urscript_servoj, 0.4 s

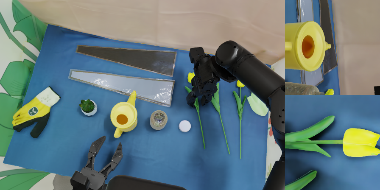R joints -96 -23 122 -64 -158 64 -42, 436 -162 29, -19 -7 -98, 32 -95 0, 36. L joints 75 43 -15 -150 3 -4 33, 211 132 123, 90 -20 -38, -21 -98 0, 54. Camera 154 12 1011, 27 5 -96, 18 -98 0
servoj([-1.6727, -0.3996, 2.1340, -1.1088, -2.7544, 1.1200, -0.7413]) # right
rq_move(169) # right
servoj([1.3061, 0.7420, -0.2664, -2.6243, 0.0531, -0.0616, 0.5694]) # left
rq_move(128) # left

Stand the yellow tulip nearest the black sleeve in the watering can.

servoj([-1.6450, -0.3866, 2.1295, -1.0872, -2.7257, 1.1135, -0.7200]) # right
rq_move(255) # right
servoj([1.3224, 0.7455, -0.2623, -2.6306, 0.0461, -0.0704, 0.5740]) # left
rq_move(123) # left
